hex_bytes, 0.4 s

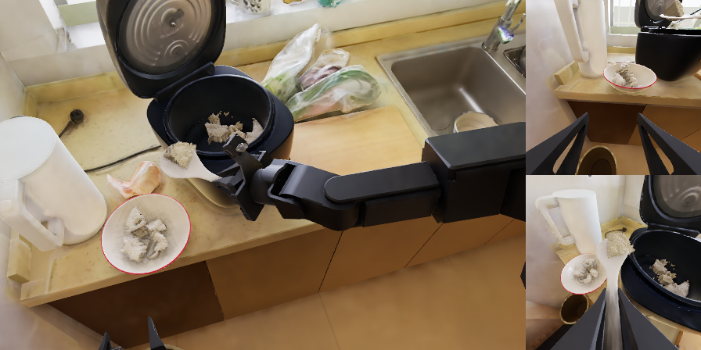R -74 560 366, -79 46 41, 46 -1 89, 15. L -227 683 138, -33 24 91, 94 0 34, 70. Camera 773, 0 83 56, 100 0 0

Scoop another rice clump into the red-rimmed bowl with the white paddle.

55465A8B48497AF7F6FFF8008008008008008004BB
